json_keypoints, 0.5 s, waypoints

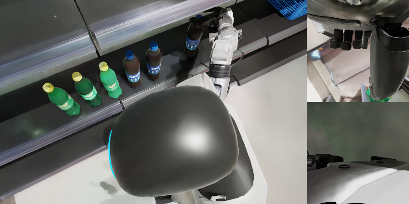R -156 -535 253, 55 -82 -17, -83 -56 -2, 62, tips -47 64 198, -47 142 205, -40 77 130, -64 82 125, -80 90 121. L 310 195 156, 84 -52 -15, 54 81 24, 104, tips 6 43 197, 11 170 209, 21 89 128, 40 92 130, 61 100 128. Camera 114 28 785, -6 -38 -92, -99 14 0
{"right": {"points": [-221.7, -437.3, 273.2, -121.6, -512.7, 254.0, -189.5, -558.0, 252.1], "thumb": [-46.5, 63.8, 197.7], "index": [-46.6, 141.9, 205.2], "middle": [-39.8, 76.9, 129.6], "ring": [-63.9, 81.9, 124.5], "little": [-80.4, 89.7, 121.1]}, "left": {"points": [208.4, 256.8, 174.5, 342.9, 244.9, 171.3, 276.2, 144.7, 141.5], "thumb": [5.7, 43.5, 197.1], "index": [10.7, 169.7, 208.8], "middle": [21.1, 89.2, 127.5], "ring": [39.8, 91.9, 129.5], "little": [61.0, 99.7, 128.4]}}

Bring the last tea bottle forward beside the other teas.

{"right": {"points": [-219.4, -439.8, 247.8, -136.6, -526.6, 226.6, -171.9, -549.8, 225.7], "thumb": [-43.6, 80.5, 193.1], "index": [-44.6, 124.2, 200.3]}, "left": {"points": [208.5, 256.8, 174.6, 343.0, 244.9, 171.4, 276.3, 144.7, 141.6]}}
